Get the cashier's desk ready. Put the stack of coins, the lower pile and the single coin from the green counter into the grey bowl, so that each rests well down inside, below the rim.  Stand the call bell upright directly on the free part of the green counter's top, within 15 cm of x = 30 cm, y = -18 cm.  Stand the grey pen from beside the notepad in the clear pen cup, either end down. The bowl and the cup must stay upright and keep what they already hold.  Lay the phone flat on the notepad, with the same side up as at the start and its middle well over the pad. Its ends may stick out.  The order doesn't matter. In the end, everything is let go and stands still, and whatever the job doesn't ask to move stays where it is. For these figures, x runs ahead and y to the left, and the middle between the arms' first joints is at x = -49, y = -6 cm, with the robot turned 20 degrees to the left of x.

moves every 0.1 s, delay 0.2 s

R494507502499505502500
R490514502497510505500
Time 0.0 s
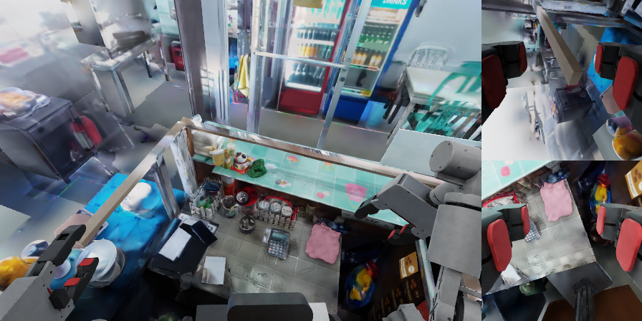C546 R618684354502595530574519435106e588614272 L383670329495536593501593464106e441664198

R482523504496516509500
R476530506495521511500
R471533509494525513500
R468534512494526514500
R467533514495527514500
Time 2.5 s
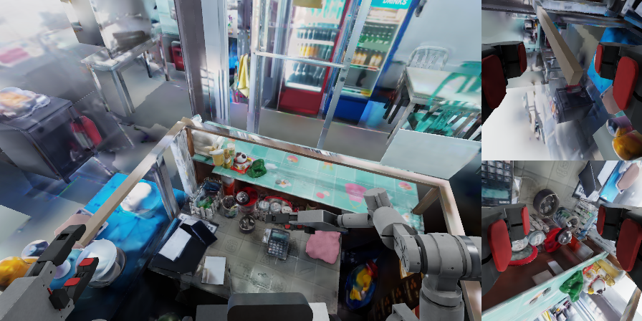C546 R541742391436566539427431496106e594621303 L383670329495536593501593464106e441664198

R484514508486519518500
R483514508486520519500
R483515508485521520500
R484515508485520519500
R484514508485518519500
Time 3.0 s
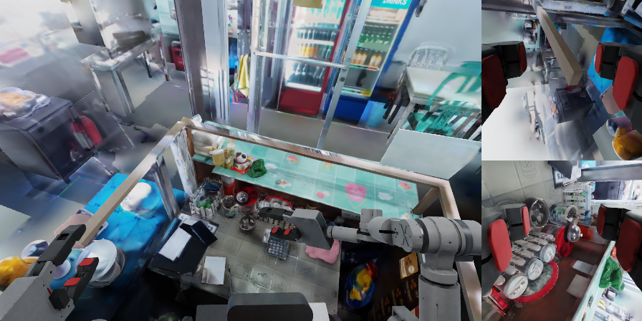C546 R532749395431555547458416535106e602626315 L383670329495536593501593464106e441664198

R484512508486518519500
R484512508486519519500
R483511510485519520500
R482509512485519521500
R483507513486519520500
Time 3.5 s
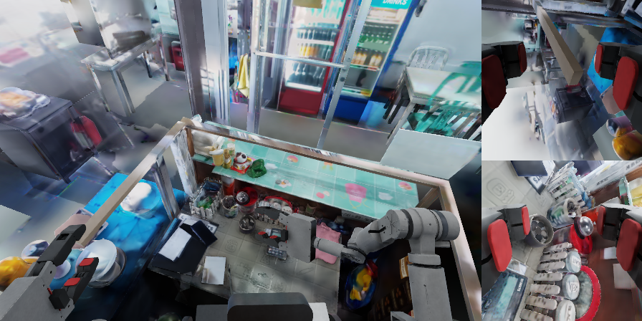C546 R522758400432544559510426567106e605640330 L383670329495536593501593464106e441664198

R484504514486518519500
R485502517486519519500
R486500521487520520500
R492496528487521520500
R495494531487520519500
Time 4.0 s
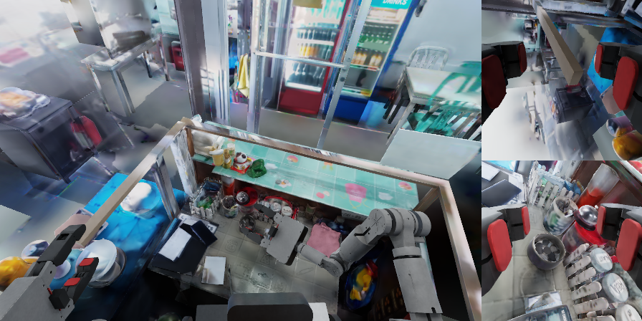C546 R513761409441538571558458570106e604653339 L383670329495536593501593464106e441664198

R501493532489519517500
R505490532491518515500
R500500537495515514500
R495510544498513514500
R489520536502507510500
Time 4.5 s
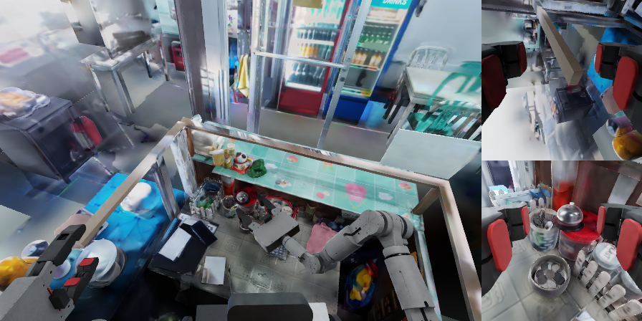C546 R512758425455536582585491551106e601662342 L383670329495536593501593464106e441664198

R486528525506502505500
R491514512505500502500e495536504
R498504502e503512502
R500498501
R501497501
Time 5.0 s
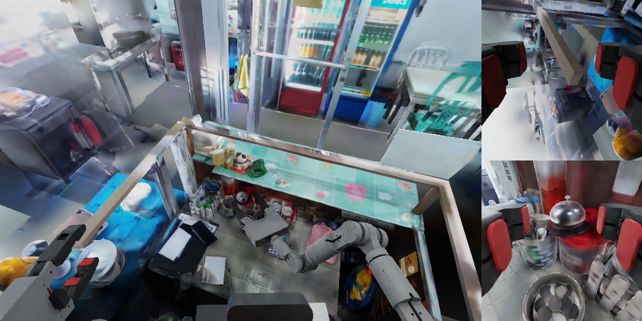C546 R506768437458528586590502543106e595682346 L383670329495536593501593464106e441664198

R501498500
R501498501
R501498501
hold
hold
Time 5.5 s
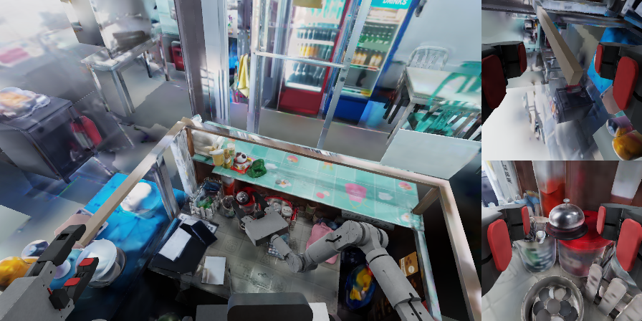C546 R506768438458527587590501543106e595683346 L383670329495536593501593464106e441664198

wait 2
R497503509
R495506519
R494506521
R494506520
R493506516
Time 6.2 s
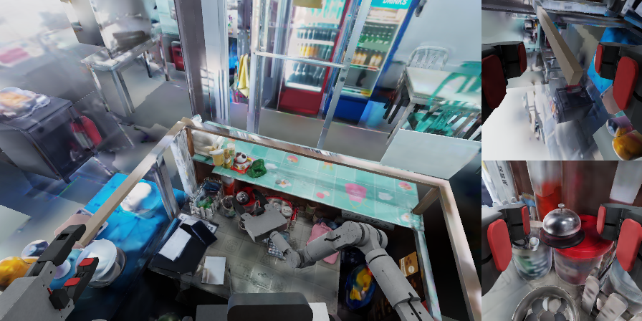C546 R506768444458527587590501543106e595684346 L383670329495536593501593464106e441664198

R494505513
R497503507500500500460e503508501
R499501501500500500460e504505501
R499500499500500500460
R500500500500500500460
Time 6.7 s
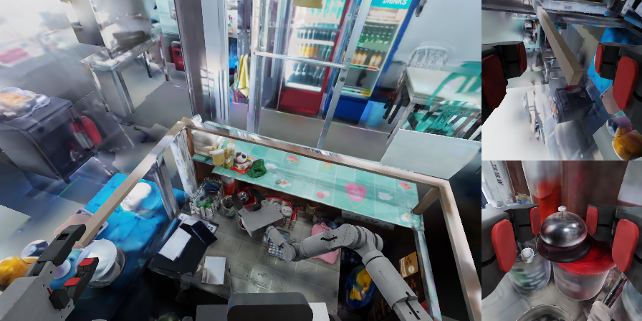C546 R503770450458526587590501543069e594688346 L383670329495536593501593464106e441664198

R500500500500500500460
R500500500500500500471
R500500500500500500477
R500500500500500500477
R500500500500500500477
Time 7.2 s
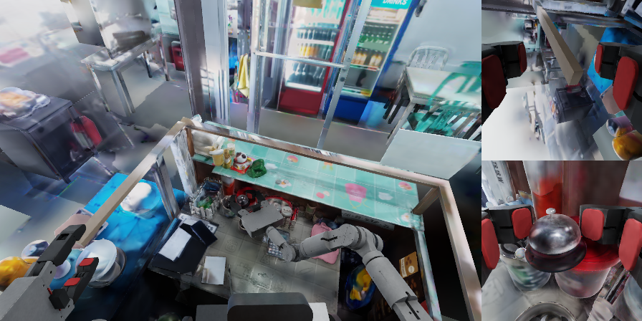C546 R502771450458527587590501543032e594687346 L383670329495536593501593464106e441664198

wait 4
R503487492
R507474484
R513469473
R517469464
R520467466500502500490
